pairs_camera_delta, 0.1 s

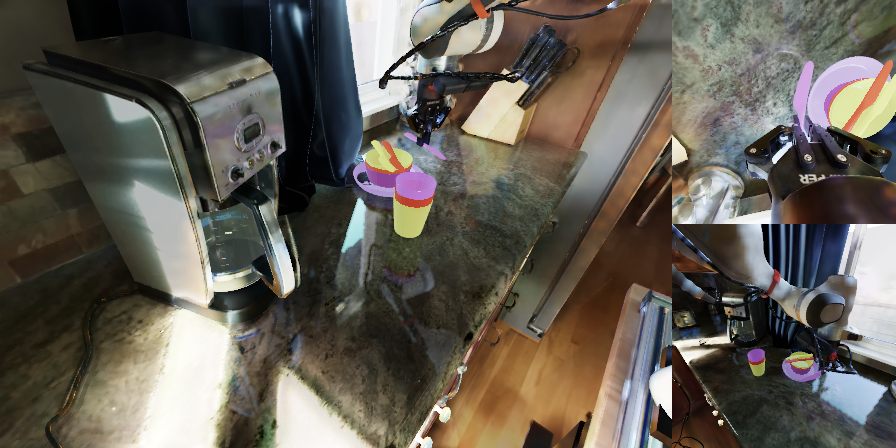R 233 -223 868, 0 80 61, -89 27 -36, 15. Camera 426, 0 -80 -60

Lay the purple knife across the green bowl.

position x=-22 y=+0 z=-29 rotation rx=-0.9 ry=+6.0 rz=+5.0 grip=-15
